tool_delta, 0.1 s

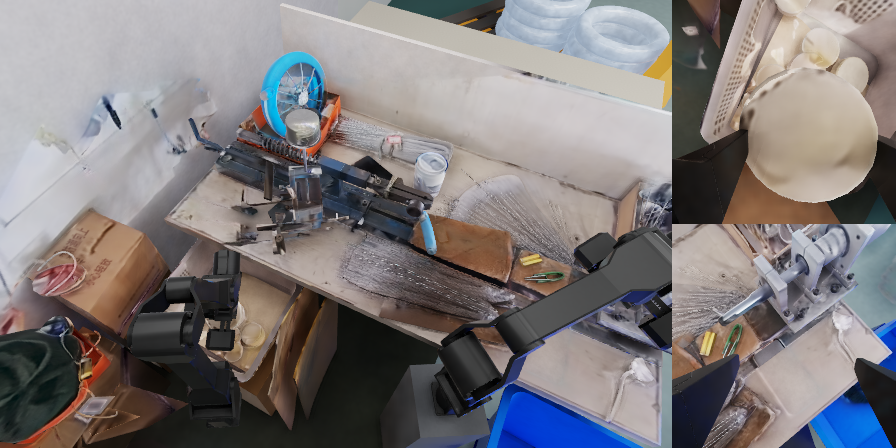R 502 638 288, 48 85 22, 42 -1 -91, 86. L -270 956 378, -25 95 20, 2 -21 98, 75. Camera 891, 1 83 56, 100 -1 0

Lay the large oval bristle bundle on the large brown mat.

R500500500500500500501 L469503459487496528495
